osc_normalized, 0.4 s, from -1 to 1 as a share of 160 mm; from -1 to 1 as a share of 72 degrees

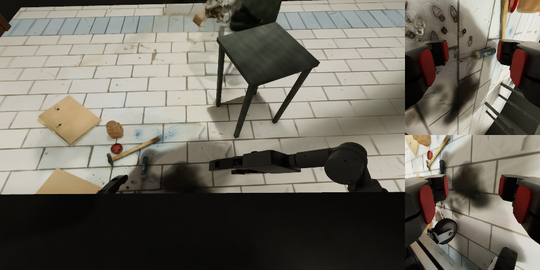R 427 -94 190, 21 61 -76, 8 -79 -61, 106. L 367 352 70, 72 -13 -69, 70 8 71, 106. Base. Camera 136 -2 968, 51 0 -86, -1 -100 0

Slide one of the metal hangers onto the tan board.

[0.000, 0.000, 0.000, 0.000, 0.000, 0.000, -1.00, -0.014, -0.012, -0.031, -0.002, -0.002, -0.003, -1.00, 0.000, 0.000, 0.000]
